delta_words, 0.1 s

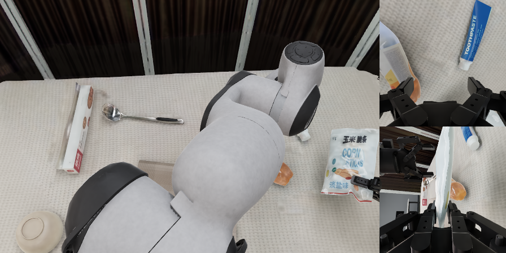R 417 728 272, -80 35 49, 38 92 -3, 16. L 281 751 439, 21 98 6, 80 -20 56, 85. Camera 878, 0 86 51, 100 0 0

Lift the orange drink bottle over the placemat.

R right 0 close 1 L left 28 down 2 near 26 tipnear 7 ccw 7 open 1
